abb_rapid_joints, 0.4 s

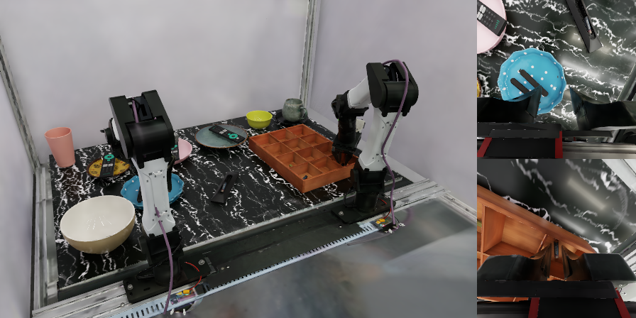R joints -20 80 39 -31 14 35, 225 -410 27, 20 -33 -92, -84 -54 1, 20. L joints 2 87 53 -38 42 63, 298 226 82, 25 -66 -70, -93 -37 2, 62. Camera -633 421 705, 78 -37 -51, -44 -90 0
T_ROB_R: MoveAbsJ [-20.2,80.4,39.1,-30.8,13.9,34.9], vmax, fine, tool0;
T_ROB_R: g_MoveTo 20.4;
T_ROB_L: MoveAbsJ [2.1,87.1,52.7,-38.0,42.2,63.3], vmax, fine, tool0;
T_ROB_L: g_MoveTo 61.7;

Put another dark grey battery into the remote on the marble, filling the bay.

T_ROB_R: MoveAbsJ [-20.4,81.8,37.6,-28.1,14.5,35.7], vmax, fine, tool0;
T_ROB_R: g_MoveTo 20.0;
T_ROB_L: g_MoveTo 62.2;
